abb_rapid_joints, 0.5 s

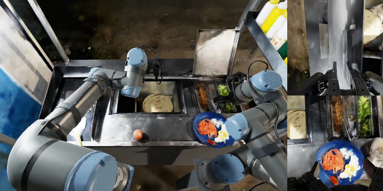R joints -68 -46 -133 -76 84 20, 302 -358 478, 28 0 -96, 0 -100 0, 88. L joints -105 -84 -117 -40 94 76, 493 67 492, 48 -5 -87, -87 -1 -48, 21. Camera -114 38 1181, 55 3 -83, 2 -100 -2
T_ROB_R: MoveAbsJ [-68.2,-46.3,-132.6,-75.8,84.3,20.3], vmax, fine, tool0;
T_ROB_R: g_MoveTo 87.6;
T_ROB_L: MoveAbsJ [-104.6,-84.2,-116.6,-40.3,94.0,76.3], vmax, fine, tool0;
T_ROB_L: g_MoveTo 20.6;

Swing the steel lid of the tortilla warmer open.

T_ROB_R: MoveAbsJ [-67.5,-45.7,-134.4,-75.5,84.4,21.0], vmax, fine, tool0;
T_ROB_L: MoveAbsJ [-102.2,-87.4,-108.3,-49.1,90.7,78.2], vmax, fine, tool0;
T_ROB_L: g_MoveTo 20.1;
